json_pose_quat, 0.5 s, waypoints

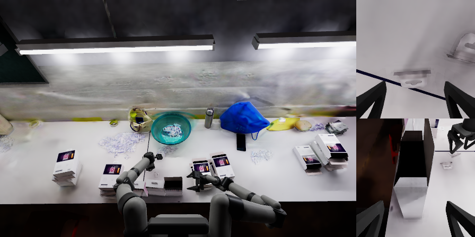R 319 -54 174, 0 90 -43, 100 0 0, 73. L 496 242 40, -3 8 -100, -91 -41 -1, 67. Camera -90 -18 1289, 65 2 -76, 0 -100 -3
{"right": {"position": [0.319, -0.054, 0.174], "rotation": [0.376, -0.600, -0.597, -0.376], "gripper": 0.073}, "left": {"position": [0.496, 0.242, 0.040], "rotation": [0.026, -0.839, 0.543, 0.032], "gripper": 0.067}}

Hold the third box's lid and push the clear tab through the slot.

{"right": {"position": [0.319, -0.052, 0.177], "rotation": [0.377, -0.600, -0.596, -0.376]}, "left": {"position": [0.494, 0.239, 0.038], "rotation": [0.023, -0.864, 0.502, 0.032], "gripper": 0.068}}
